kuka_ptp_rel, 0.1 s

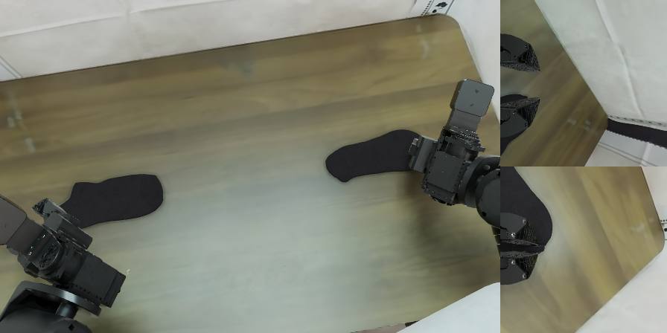R joints -9 -12 -3 -97 -56 54 -54, 503 -331 19, 49 -28 -82, -50 -87 0, 9. L joints 7 22 -5 -118 61 23 72, 451 369 108, 58 52 -63, 72 -69 9, 33. Camera 156 65 880, 39 -7 -92, -17 -99 0

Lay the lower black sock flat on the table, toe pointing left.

R: PTP_REL {A1 -0.03, A2 0.13, A3 -0.02, A4 0.04, A5 -0.04, A6 -0.18, A7 -0.40}
R: GRIP(34.0)
L: GRIP(34.0)
